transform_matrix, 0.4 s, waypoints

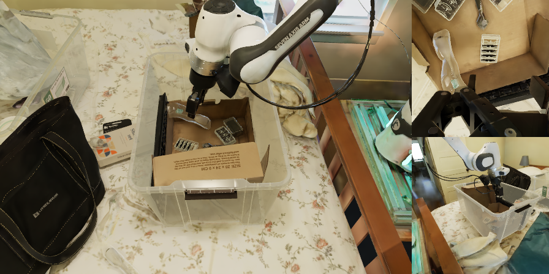R 652 -43 206, 18 -5 -98, 32 95 1, 68. Camera 601 669 908, 2 -65 -76, -100 -3 0
matrix: -0.930 0.320 0.182 0.652 0.316 0.947 -0.051 -0.043 -0.189 0.010 -0.982 0.206; gripper: 0.068

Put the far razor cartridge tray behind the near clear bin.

matrix: -0.918 0.345 0.194 0.682 0.338 0.939 -0.065 -0.051 -0.205 0.006 -0.979 0.123; gripper: 0.064
